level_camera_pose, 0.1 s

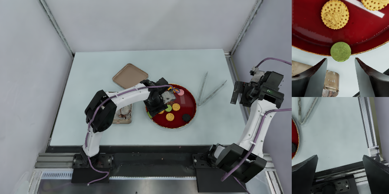R 427 738 397, 15 82 55, 96 0 -26, 85. L 3 900 437, 18 98 8, 40 0 -92, 52. Camera 967, -3 86 51, 100 3 0
R607684349515582555596500474085 L501725359518598508540500408052

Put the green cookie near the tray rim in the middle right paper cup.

L501725360518598509541501409052
